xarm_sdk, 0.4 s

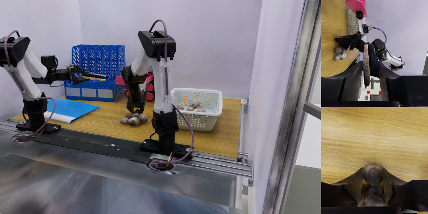R 279 -66 26, 61 12 -78, 18 -98 -1, 39. L 246 190 205, 57 -82 -2, 2 -1 100, 33. Camera -763 -522 493, 89 28 -36, 31 -95 0
right.set_servo_cartesian([278.8, -66.2, 25.8, -179.1, -38.3, 9.8])
right.set_gripper_position(389)
left.set_servo_cartesian([245.7, 190.0, 204.6, 91.4, 0.7, 35.0])
left.set_gripper_position(335)

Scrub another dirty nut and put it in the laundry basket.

right.set_servo_cartesian([273.6, -22.2, 165.4, -157.0, -58.2, 26.0])
right.set_gripper_position(0)
left.set_servo_cartesian([245.7, 190.0, 204.5, 91.4, 0.6, 35.0])
left.set_gripper_position(0)
